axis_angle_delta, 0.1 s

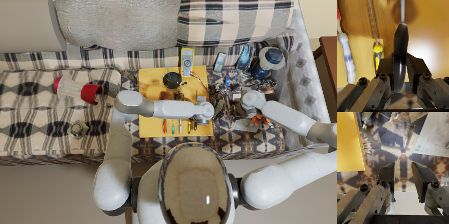R 365 -323 131, 2 -1 -100, -6 -100 0, 24. L 377 -122 60, 12 -1 -99, -9 -100 0, 18. Camera 17 45 1333, 32 -1 -95, -3 -100 0

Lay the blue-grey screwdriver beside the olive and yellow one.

right position: 0.0 0.0 0.0; rotation: -0.34 -0.06 0.94 0.1; gripper: 2.4
left position: -0.7 -0.7 -3.0; rotation: 0.11 0.14 0.98 3.6; gripper: 0.0
